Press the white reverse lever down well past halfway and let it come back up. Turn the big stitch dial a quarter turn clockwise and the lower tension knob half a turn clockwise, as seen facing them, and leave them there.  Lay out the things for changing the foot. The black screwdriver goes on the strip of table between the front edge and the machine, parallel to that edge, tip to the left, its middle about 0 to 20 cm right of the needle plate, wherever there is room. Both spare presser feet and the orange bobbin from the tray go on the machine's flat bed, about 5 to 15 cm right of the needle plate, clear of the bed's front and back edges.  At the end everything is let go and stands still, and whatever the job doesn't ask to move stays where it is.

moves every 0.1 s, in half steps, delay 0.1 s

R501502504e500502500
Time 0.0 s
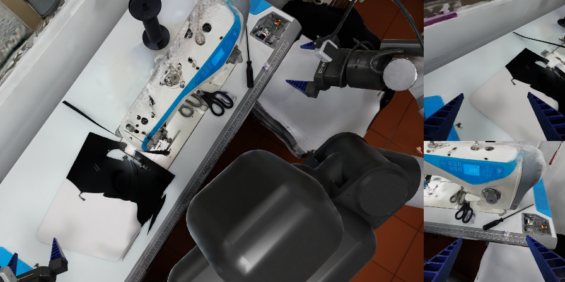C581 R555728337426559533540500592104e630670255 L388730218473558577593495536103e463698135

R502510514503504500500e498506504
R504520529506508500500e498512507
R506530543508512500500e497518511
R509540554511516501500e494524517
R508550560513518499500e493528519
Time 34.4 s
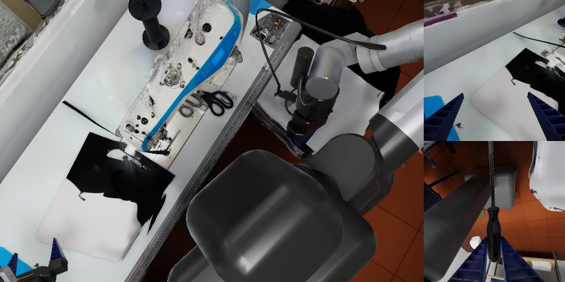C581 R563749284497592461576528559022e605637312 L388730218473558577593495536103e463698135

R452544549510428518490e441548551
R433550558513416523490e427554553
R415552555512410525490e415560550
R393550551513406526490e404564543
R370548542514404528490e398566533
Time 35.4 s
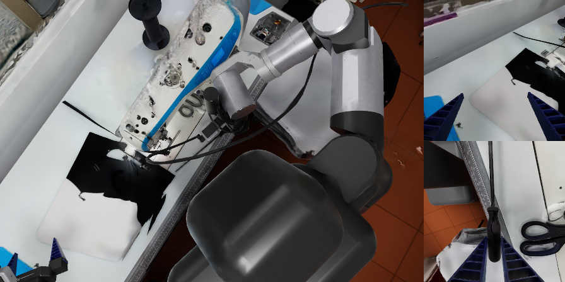C581 R512770302499599487432509573022e562665328 L388730218473558577593495536103e463698135

R416506484508460512490e447526489
R451502490505478506490e468516491
R479500495501492504490e489506497
R496500501
hold
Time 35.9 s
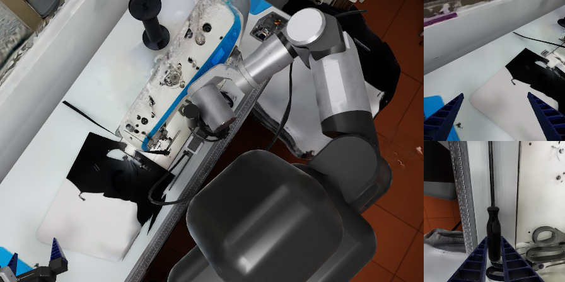C581 R497771299494599491416500554022e552670326 L388730218473558577593495536103e463698135

hold
hold
R499512499
R500522500
R501522499
R501518499
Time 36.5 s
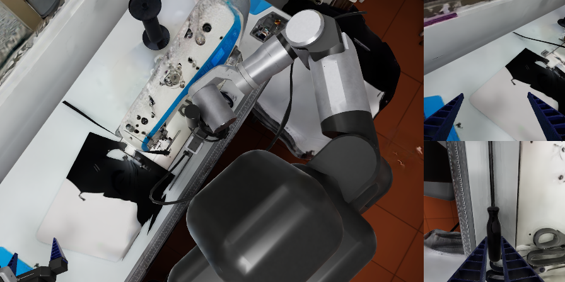C581 R497774299494599491416500554022e552671326 L388730218473558577593495536103e463698135

R501518499
R501514499
R501510499
R499508499
R500506497
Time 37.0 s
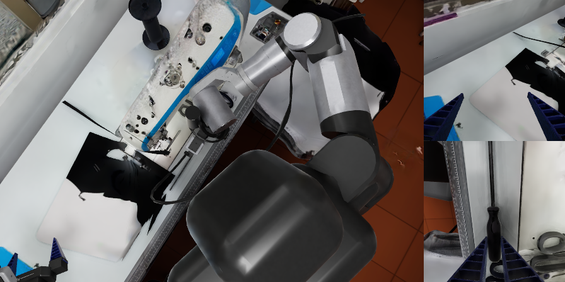C581 R497777299494599491416500554022e551673326 L388730218473558577593495536103e463698135

R499502499
R500500500500500500514
R500500500500500500511
R499500499500500500509
R499500499
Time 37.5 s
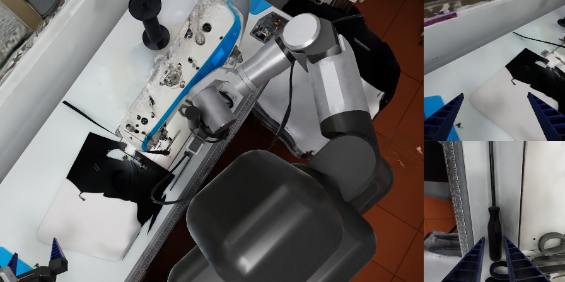C581 R497777299494599491416500554033e551673326 L388730218473558577593495536103e463698135

R500500500
hold
R500494500
R500486500
R500476500
R499472501
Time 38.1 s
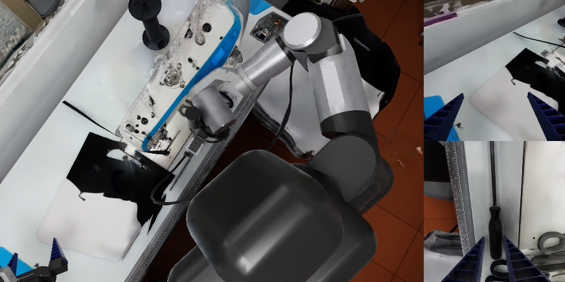C581 R497776299494599491416500554033e552673326 L388730218473558577593495536103e463698135

R499472501500500500491
R499470501500500500491
R499480499500500500495
R497492500
hold
